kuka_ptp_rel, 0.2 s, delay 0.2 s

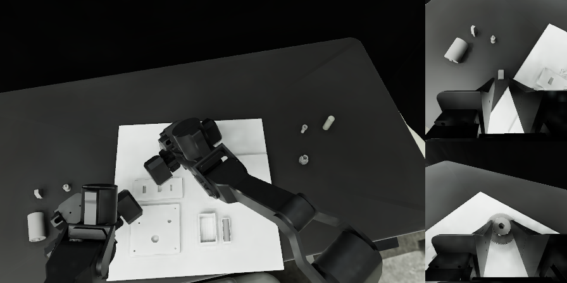R joints 28 128 83 9 0 0, 520 28 53, 71 37 -59, 47 -89 0, 29. L joints -15 94 50 -19 -23 -37, 366 220 56, 51 26 -82, 46 -89 0, 25. Camera 154 7 758, 44 -10 -89, -21 -98 0

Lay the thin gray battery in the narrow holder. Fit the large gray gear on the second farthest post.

R: PTP_REL {A1 -0.13, A2 0.50, A3 1.02, A4 -1.31, A5 -0.35, A6 0.23}
R: GRIP(22.3)
L: GRIP(26.0)
